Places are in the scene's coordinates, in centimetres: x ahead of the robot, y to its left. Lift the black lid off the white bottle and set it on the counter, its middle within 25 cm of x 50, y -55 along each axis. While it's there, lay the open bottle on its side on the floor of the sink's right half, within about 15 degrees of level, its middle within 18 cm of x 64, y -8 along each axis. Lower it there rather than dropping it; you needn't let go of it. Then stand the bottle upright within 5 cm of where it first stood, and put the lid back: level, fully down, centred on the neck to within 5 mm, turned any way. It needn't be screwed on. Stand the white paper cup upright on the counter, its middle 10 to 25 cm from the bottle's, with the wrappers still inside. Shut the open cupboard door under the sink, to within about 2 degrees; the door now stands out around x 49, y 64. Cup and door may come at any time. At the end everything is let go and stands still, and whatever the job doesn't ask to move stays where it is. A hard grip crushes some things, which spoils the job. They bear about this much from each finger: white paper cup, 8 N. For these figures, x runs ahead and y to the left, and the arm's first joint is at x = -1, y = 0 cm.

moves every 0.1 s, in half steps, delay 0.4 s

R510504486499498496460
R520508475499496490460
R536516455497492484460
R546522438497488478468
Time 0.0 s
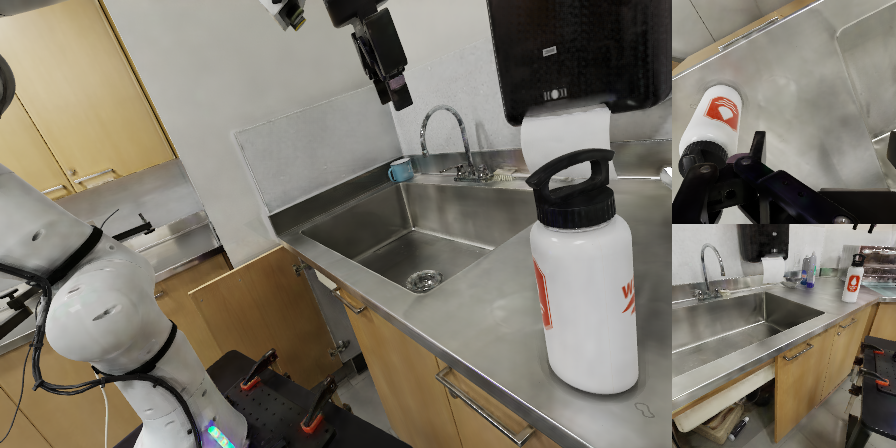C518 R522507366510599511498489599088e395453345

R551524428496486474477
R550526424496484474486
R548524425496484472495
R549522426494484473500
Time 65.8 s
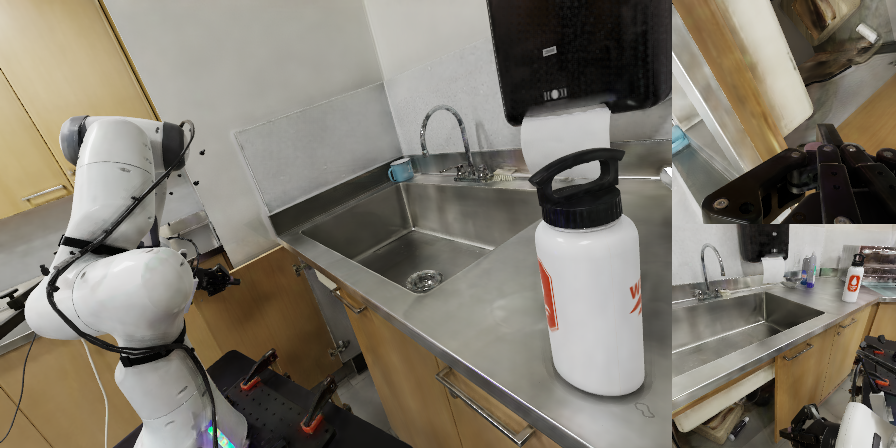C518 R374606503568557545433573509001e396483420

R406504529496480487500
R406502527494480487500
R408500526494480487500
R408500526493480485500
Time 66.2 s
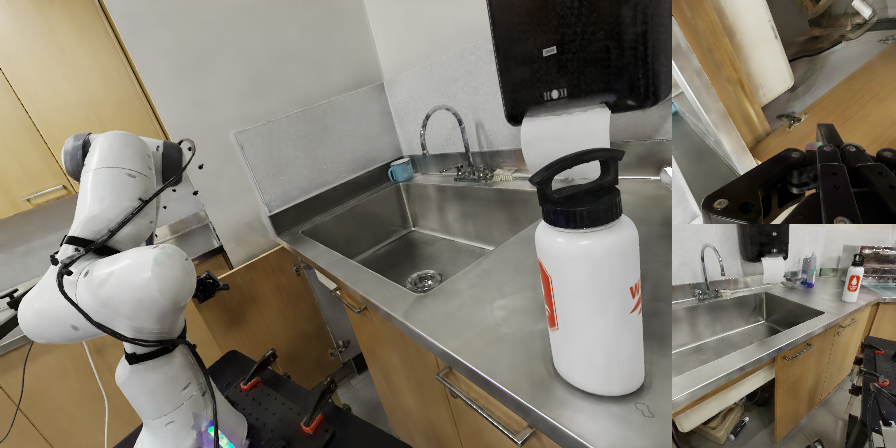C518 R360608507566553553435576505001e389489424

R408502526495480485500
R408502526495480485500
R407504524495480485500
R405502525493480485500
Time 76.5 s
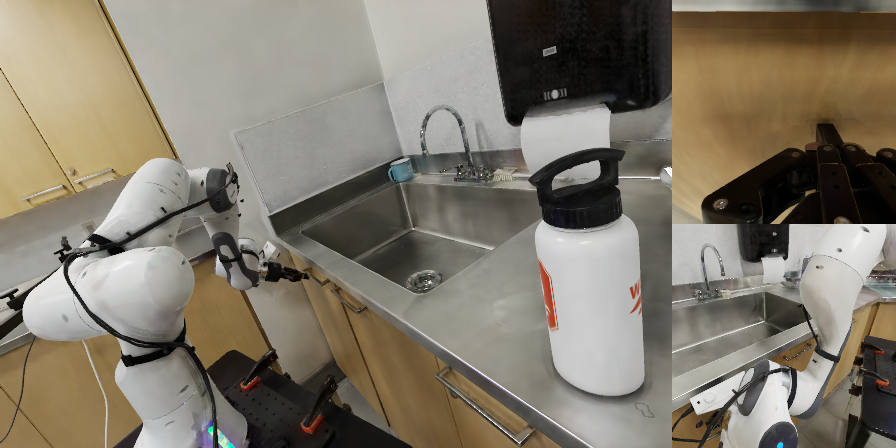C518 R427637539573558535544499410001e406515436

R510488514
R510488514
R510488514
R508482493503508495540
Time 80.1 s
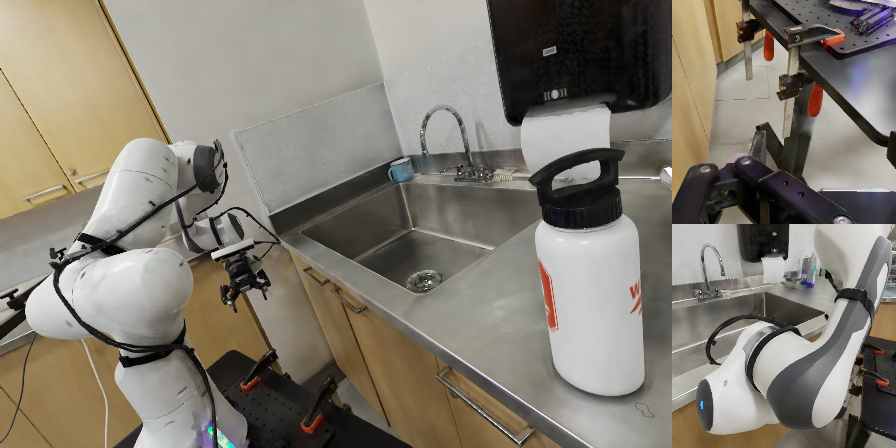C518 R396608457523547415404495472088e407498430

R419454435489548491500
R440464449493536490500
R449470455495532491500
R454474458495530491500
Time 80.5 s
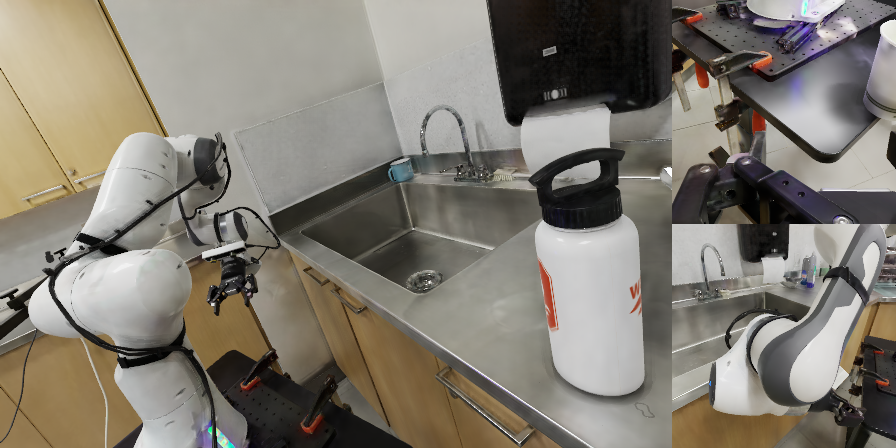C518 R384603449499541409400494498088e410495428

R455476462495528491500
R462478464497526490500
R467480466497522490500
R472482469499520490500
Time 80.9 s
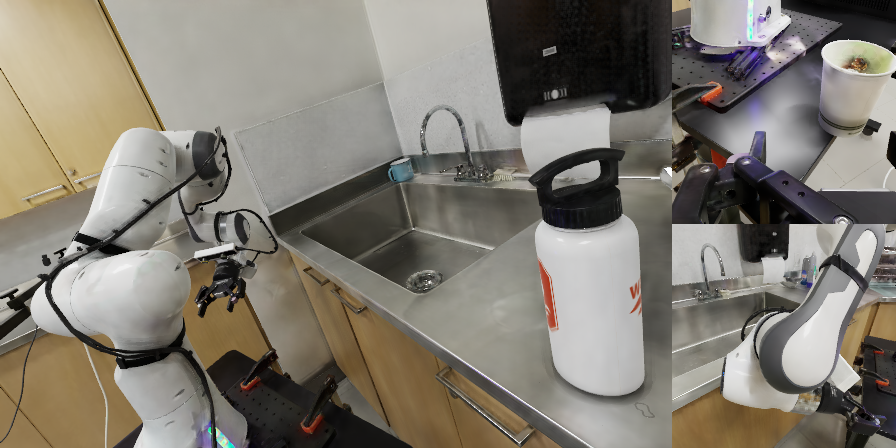C518 R375600444485536408401494514088e412492426

R475482472499518490500
R477482474499516490500
R477482474499516490500
R477484474499516490500
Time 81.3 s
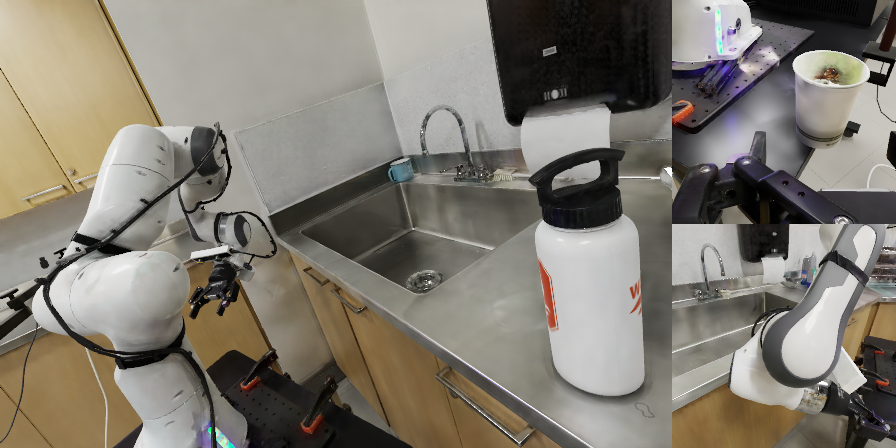C518 R370598442476534409403495523088e413490425

R482486476499512490500
R489488478499510490500
R492488481500508492500
R493490483501508491500
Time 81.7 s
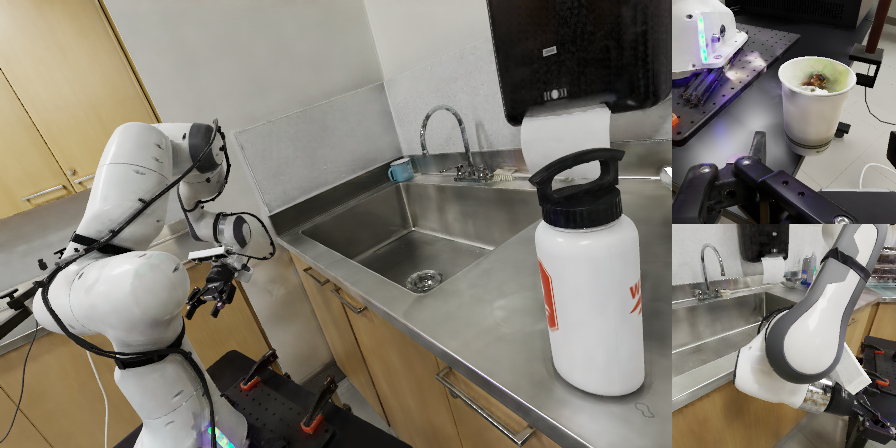C518 R367597440472533410404496528088e413489424

R495490485501506491500
R495490483501506491500
R495488485500504492500
R498492486500504494500
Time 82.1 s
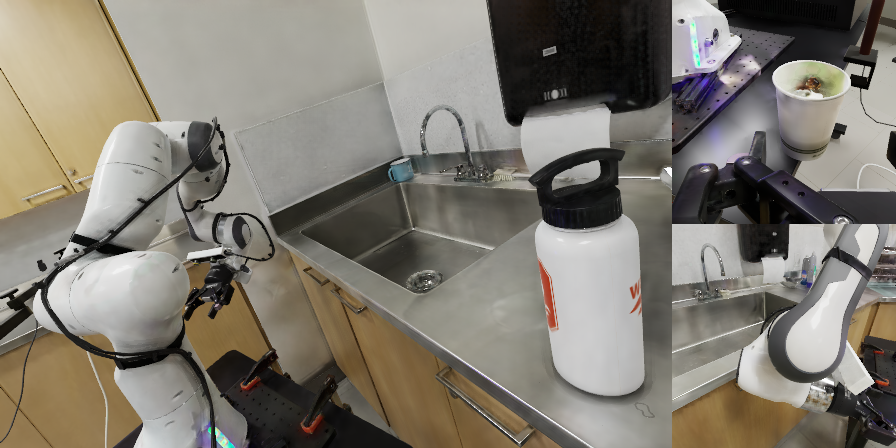C518 R367597440470532410405496530088e413488423

R500496492
R501500496
hold
hold
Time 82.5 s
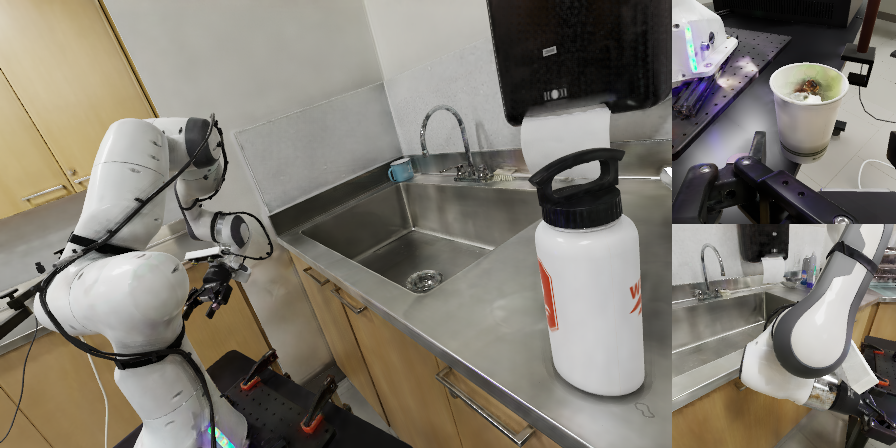C518 R366596438470534411405499532088e414486422

R499502502
R499502504
R499502504
R499502504
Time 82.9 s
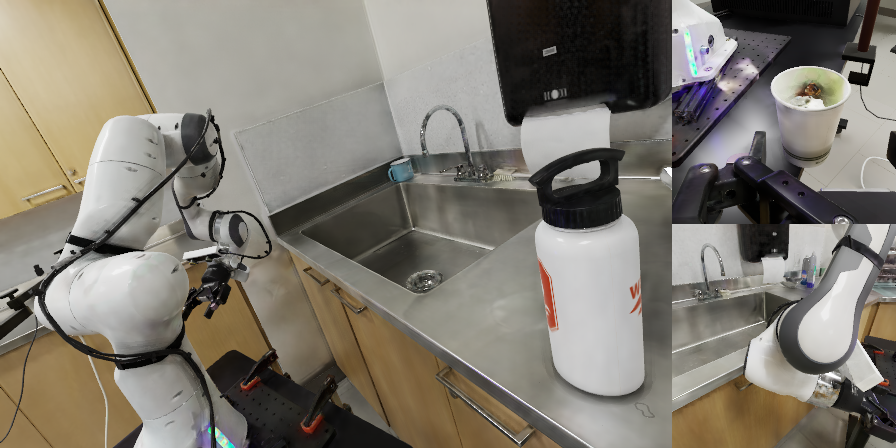C518 R366596437469534411406500533088e413485421

R499502504
R499502504
R499502504
R499502504
R499502504
R499502502
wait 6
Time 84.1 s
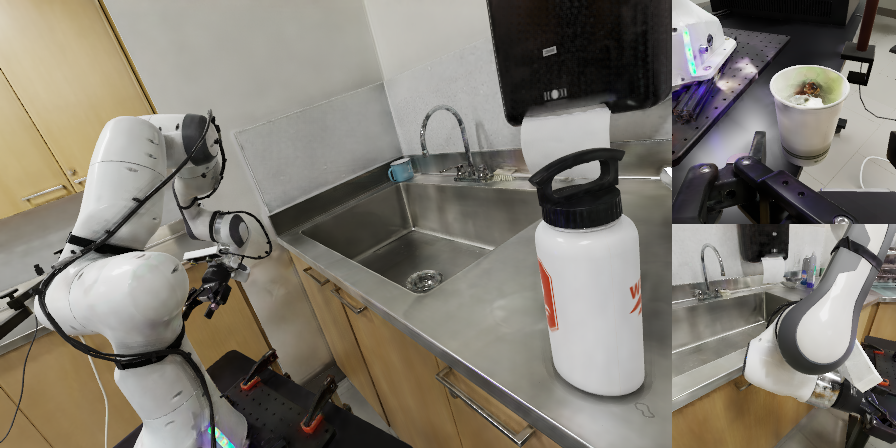C518 R366596438469534411406500533088e414485421

R496514489
R492530475
R488552460
R483572445
R481578437
R481572433
R486560433
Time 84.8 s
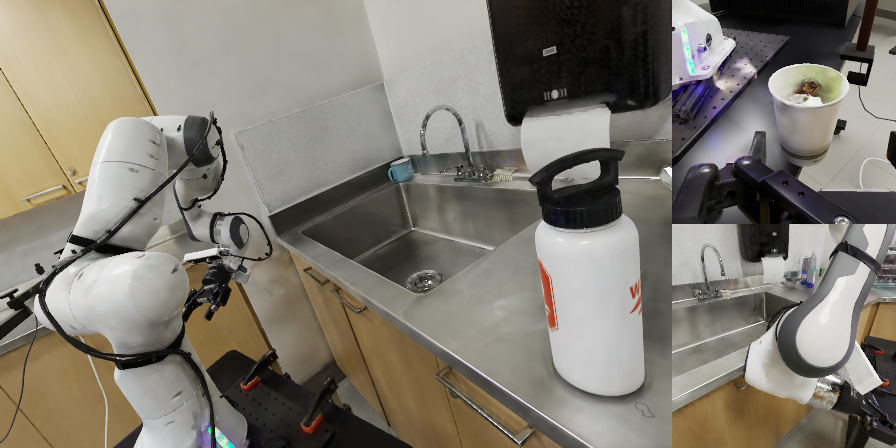C518 R365598436469533411406500533088e414487422

R489542436
R490528440
R491516442
R489508443
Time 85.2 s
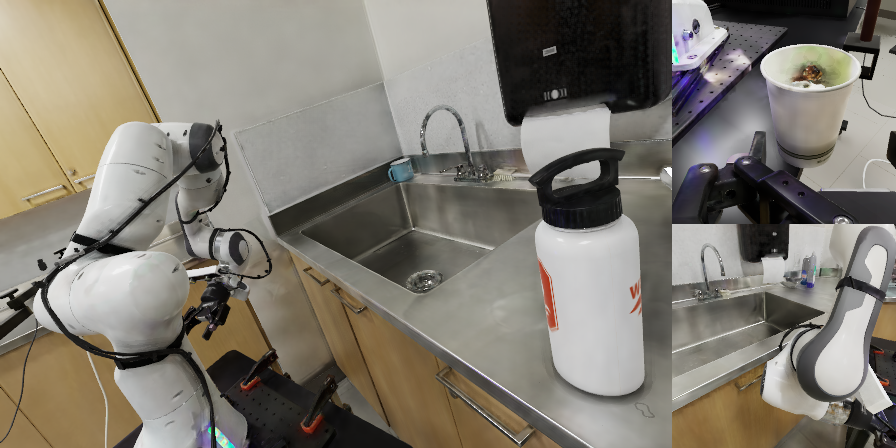C518 R361609428468532411406500534088e413489424

R488504441
R490500440506498500500
R494498445506498500500
R496496453508498500500
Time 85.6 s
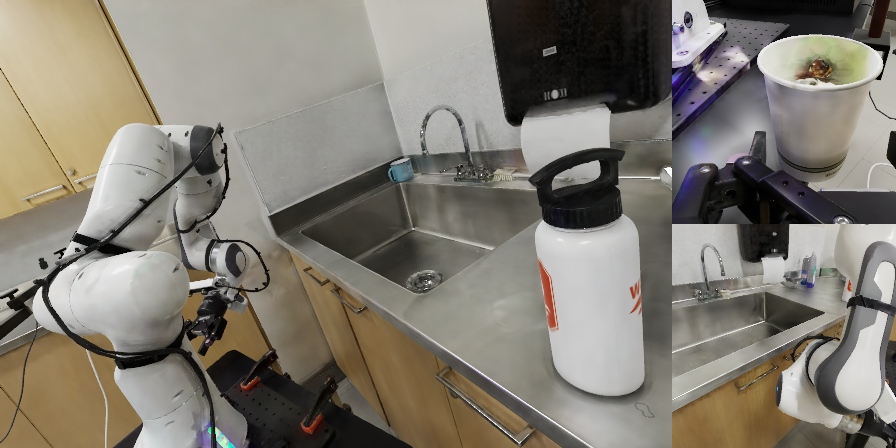C518 R359613421469531410406500533088e413490425

R502494466508498500500
R506494477508498498500
R508494485508498498495
R507496488506498498495
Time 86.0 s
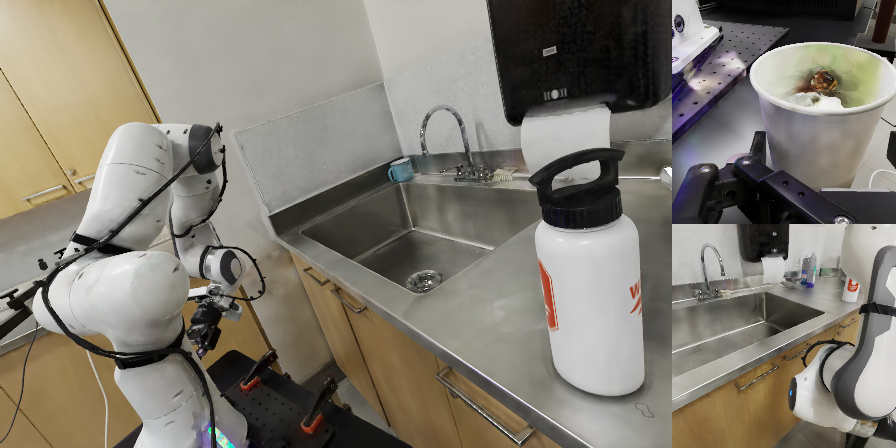C518 R356614415468531410406500533088e412489424

R507496488506498500495
R507498488506498500500
R507498489506498498500
R506498492
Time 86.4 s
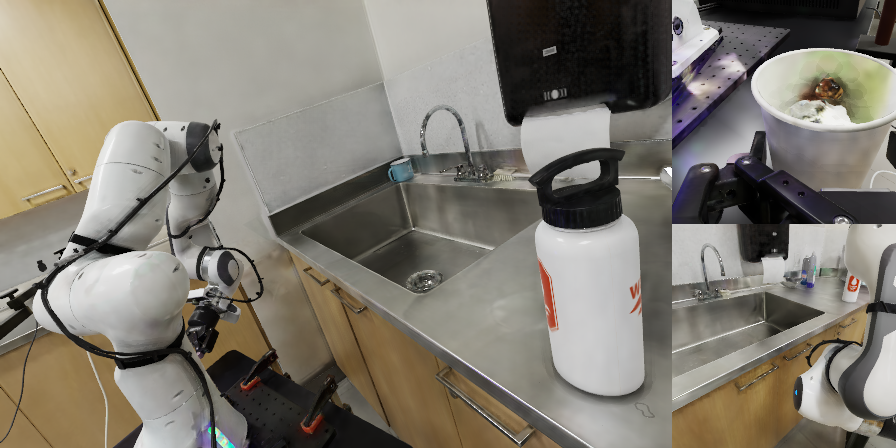C518 R356613413469531410406500533083e412487423

R505498496
hold
hold
hold
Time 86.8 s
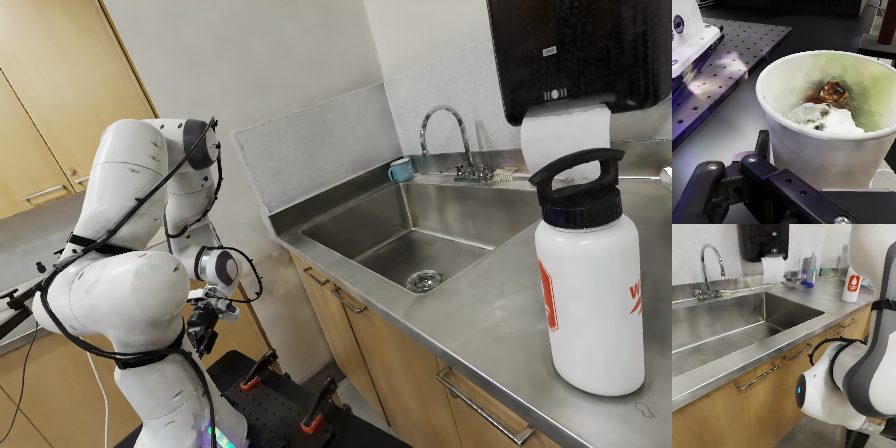C518 R357613412469533411405500532083e411486422

R498486501
R498470501
R498452501
R500438500
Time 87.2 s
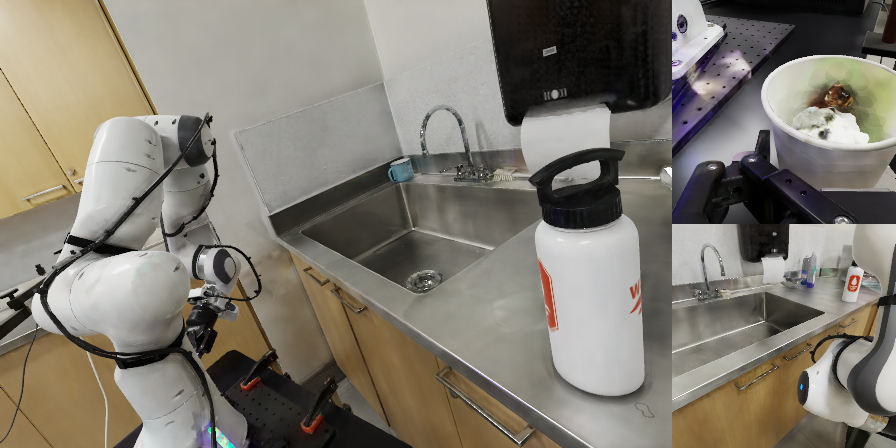C518 R357612412470535411405500532083e410484421

R501428498
R501426496
R503442495
R502458493
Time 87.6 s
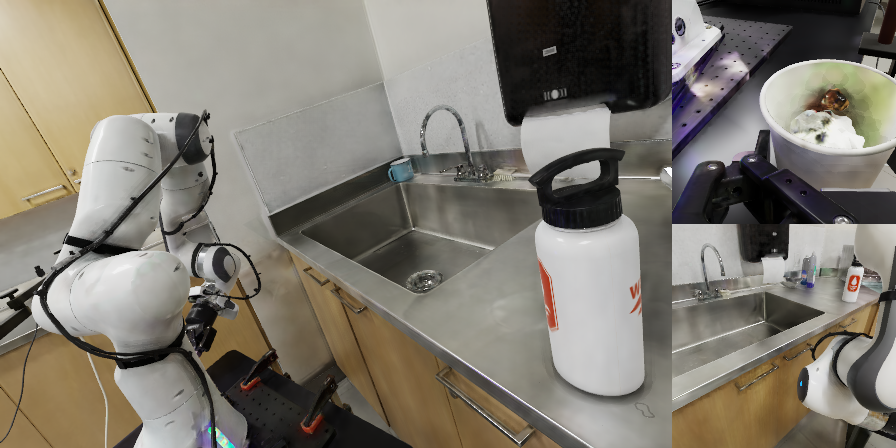C518 R357610412469535412406500533083e410482419

R504472493494500502500
R502480493492500502500
R503482495492500502500
R501482496493500504500
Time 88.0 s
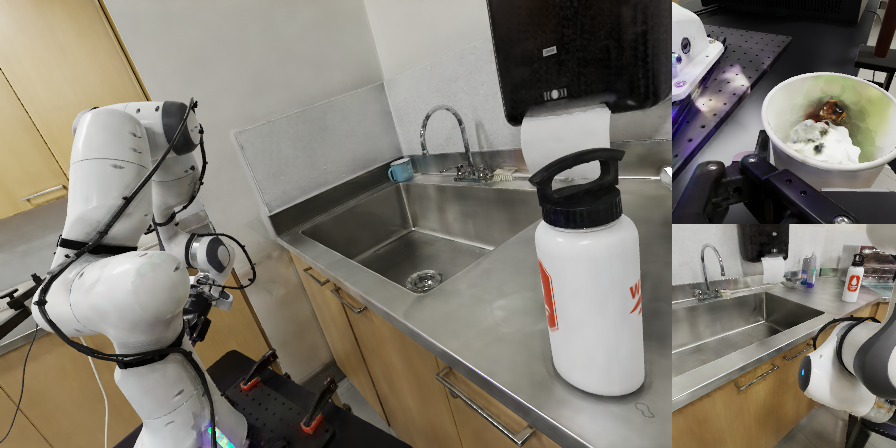C518 R357603413470537412405500532083e409477415

R502486499495500504500
R500492500
hold
hold
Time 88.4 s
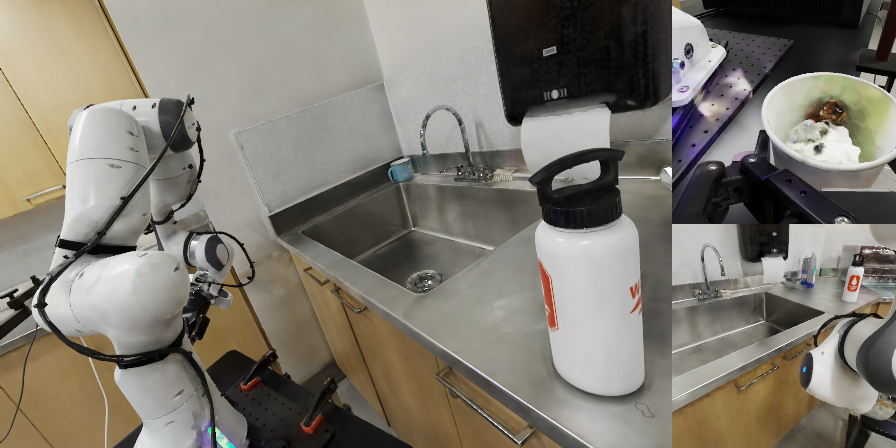C518 R357601412470535411405500532083e409476414

hold
hold
R501504502
R501504504
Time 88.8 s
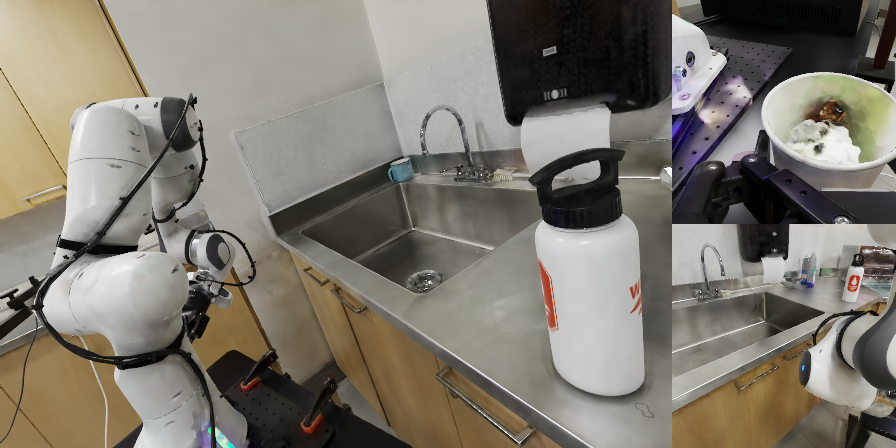C518 R357600412469534411405499533083e410476414

R501504504
R501504504
R501502504
R503502503
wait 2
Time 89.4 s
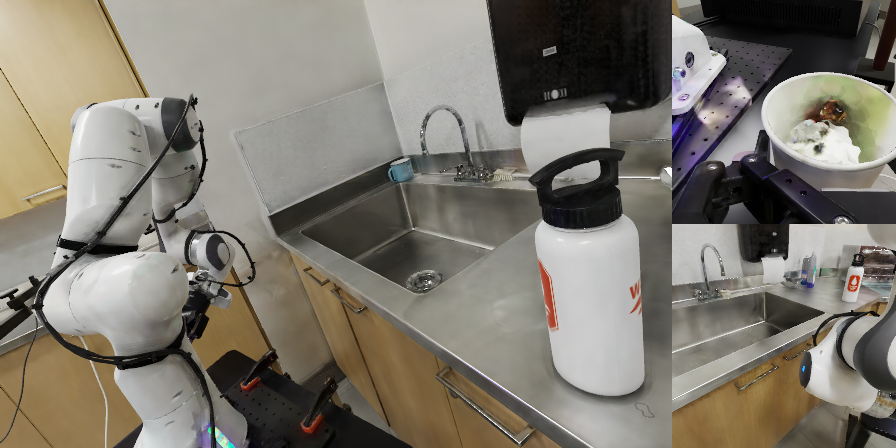C518 R357600412469534411405499533083e410476414

hold
hold
hold
hold
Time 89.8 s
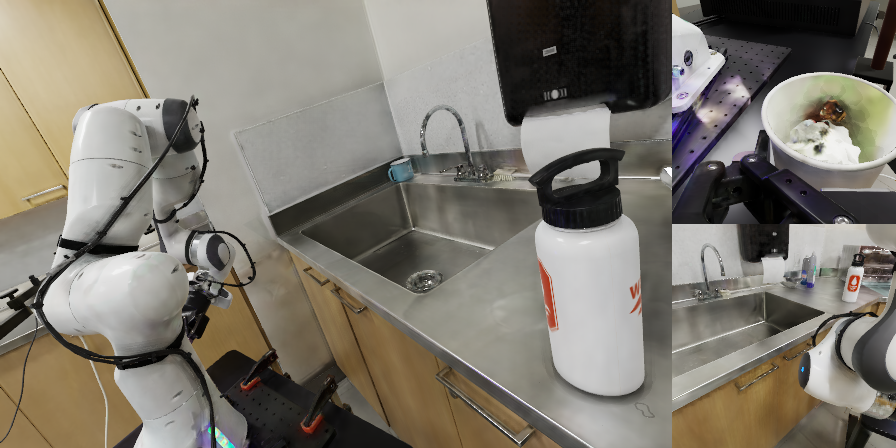C518 R357600412469534411405498532083e410476414

hold
R524478509
R548456521
R578428535
R597408543
R612402543
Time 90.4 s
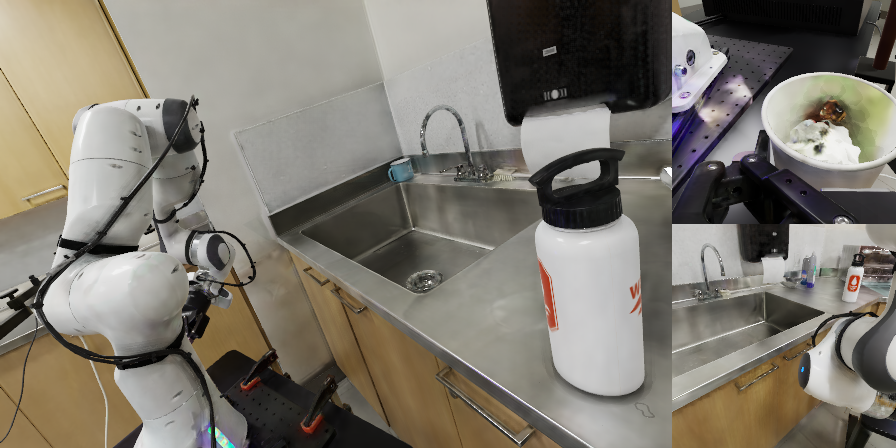C518 R358600412470533411405499532083e411476414

R617406539506498500500
R609426529507496502500
R598442520505494503500
R588456515506494505500
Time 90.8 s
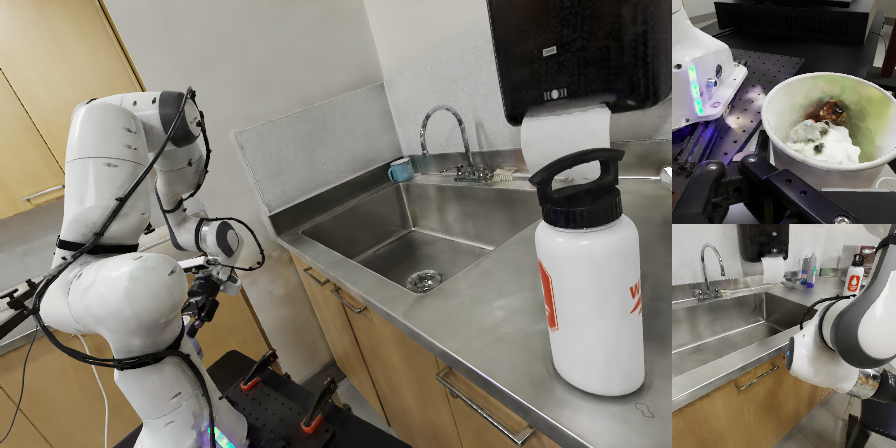C518 R370590418470531410405501532083e413473410

R587466511504492505500
R589472510504492505500
R589474510504492505500
R589478510504492507500
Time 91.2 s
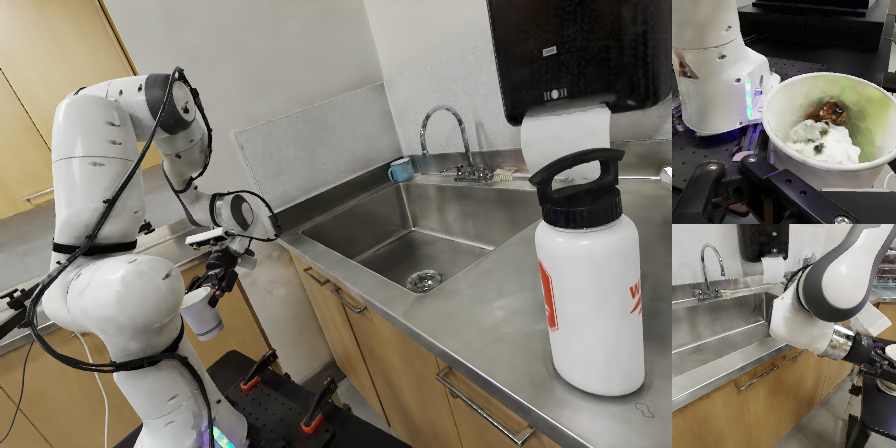C518 R387580422472533410405502531083e416469405

R591480512504490507500
R591484510504490507500
R591486510504490507500
R589488510504490507500
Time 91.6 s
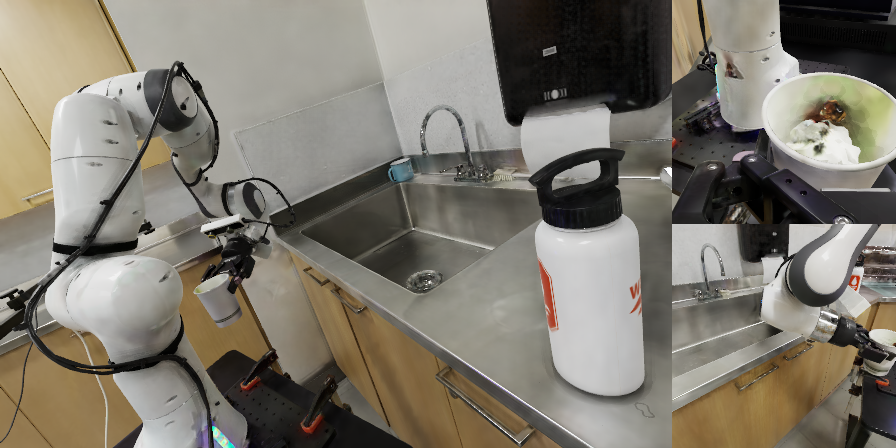C518 R401576423475533409404503527083e418469404

R590490512502490508500
R591494510502490508500
R590496508502490508500
R589498504500490508500
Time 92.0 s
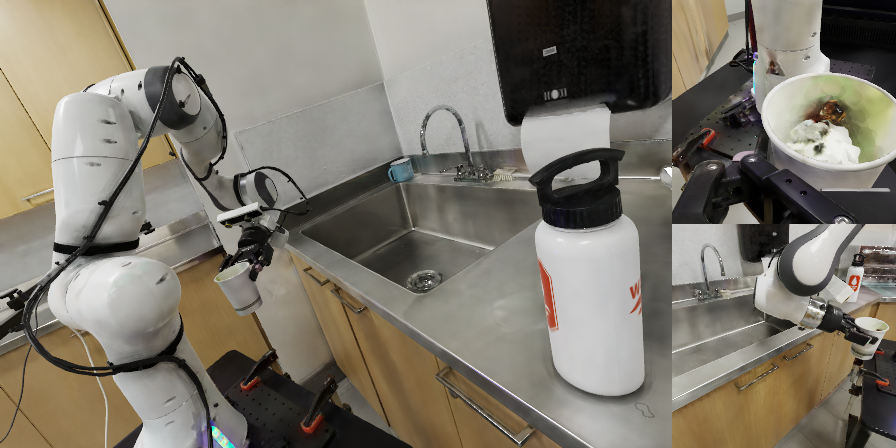C518 R416574424480534408403503522083e421469403

R590498500501490510500
R591498497501490510500
R591498495503490510500
R589498489502492508500
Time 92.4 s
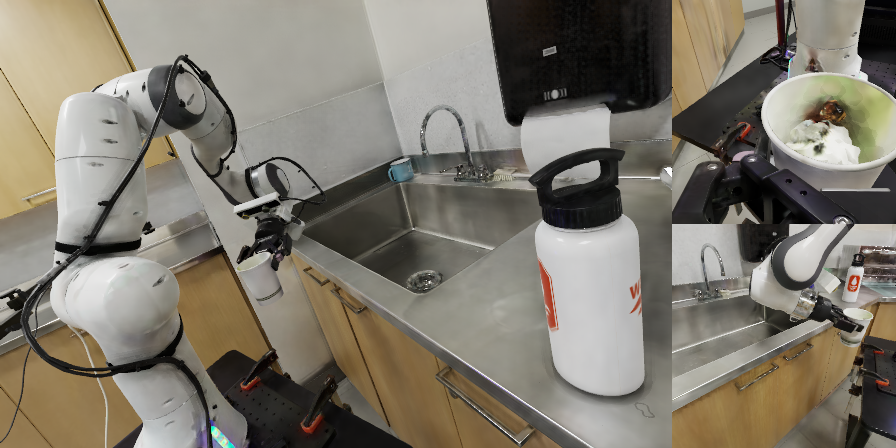C518 R431572424485534407402504518083e424470403

R588500486502492508500
R587500484502490508500
R586502480503490510500
R585504476503490510500
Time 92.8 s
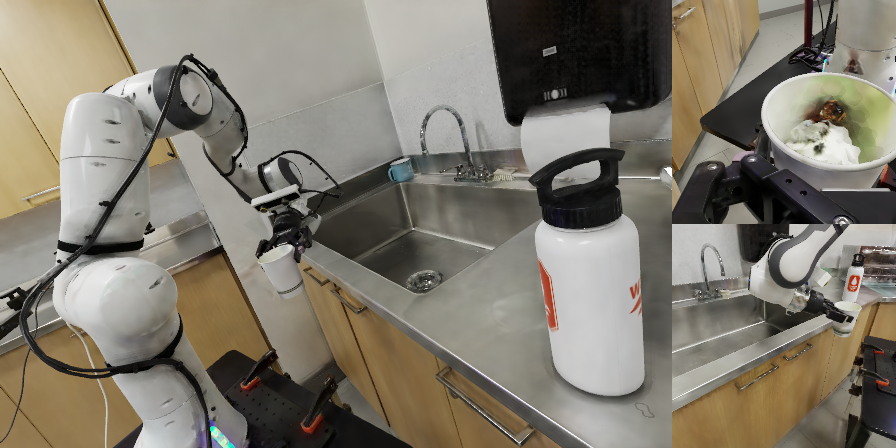C518 R446571423488533406401503513083e427472403

R584508474503490510500
R585512470505490509500
R584516468507490508500
R584518466507490508500
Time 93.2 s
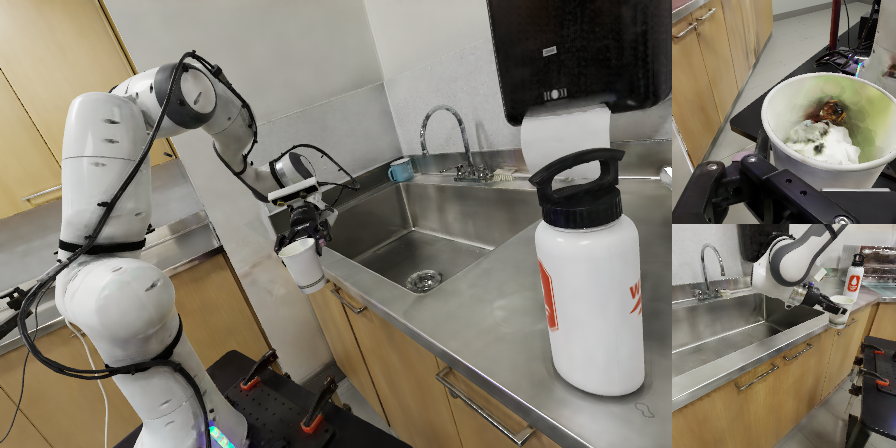C518 R460570418492532406401503510083e430472402

R581520463509490508500
R579522459509490508500
R578524455509490508500
R576526449507488508500
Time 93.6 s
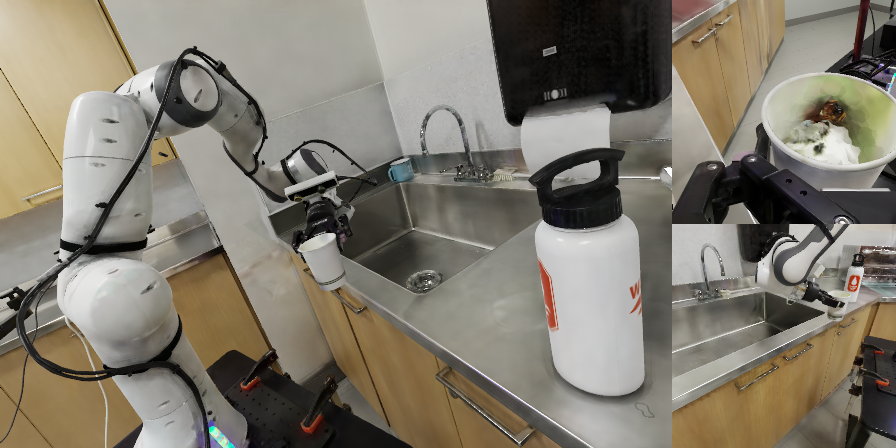C518 R473569412495530405400503506083e433472400

R573526446507488508500
R571526447507488510500
R571526447509488510500
R573526446509488508500
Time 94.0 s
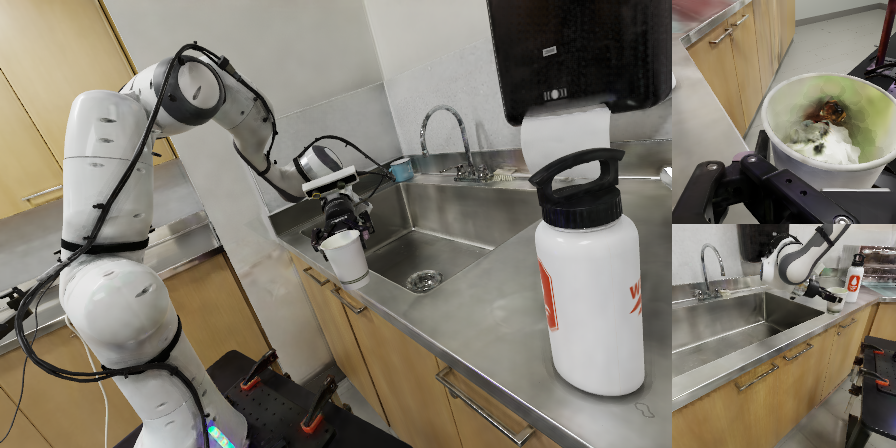C518 R486569405497531405400503504083e436472398

R573524446509488508500
R573524446509486508500
R574524448509486510500
R572524449509486510500
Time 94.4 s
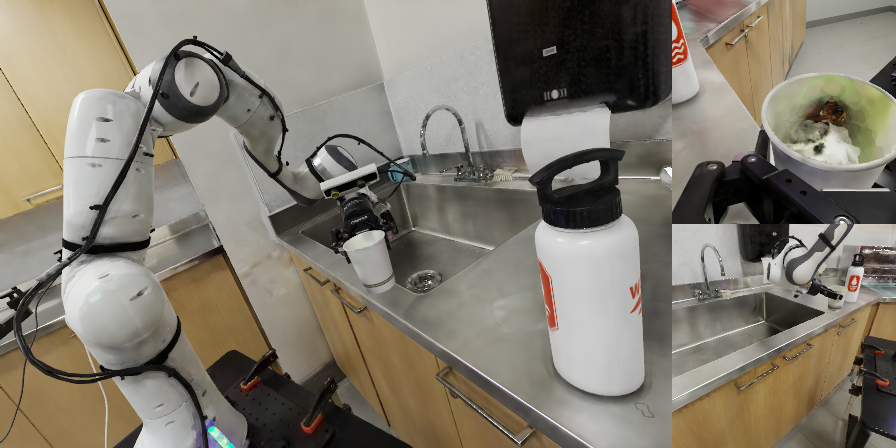C518 R498571397500530405400503501083e439472395

R572526449507488508500
R574526448507488508500
R575528450507488508500
R577528451507486508500
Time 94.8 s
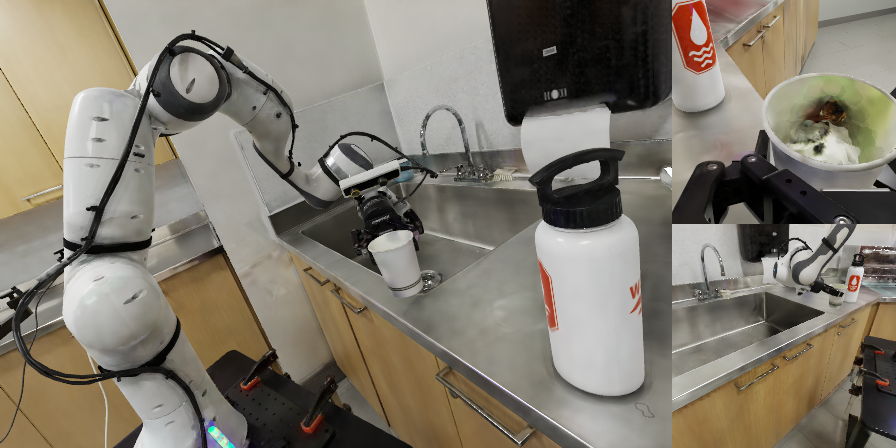C518 R511571388503531405400503497083e441472393

R573526457509488510500
R567526465509488510500
R557524476509490508500
R541522490509490508500
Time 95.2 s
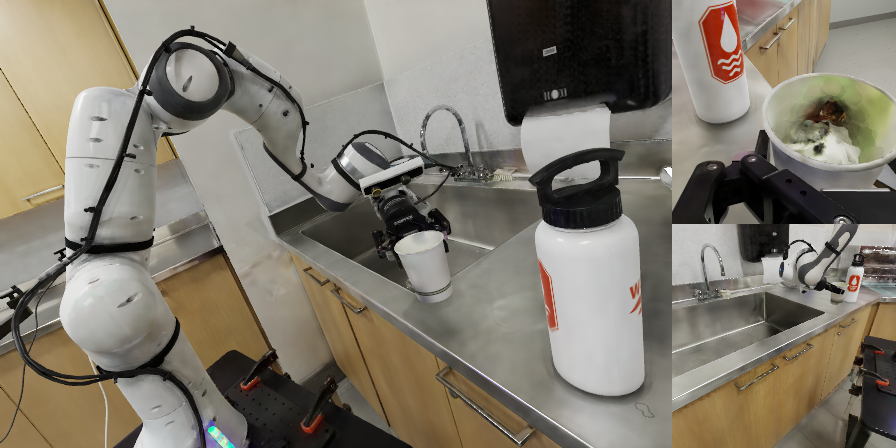C518 R522572378507530405400503494083e444473390

R534522496507490508500
R531522499507490508500
R531522499507492508500
R530524497509492508500
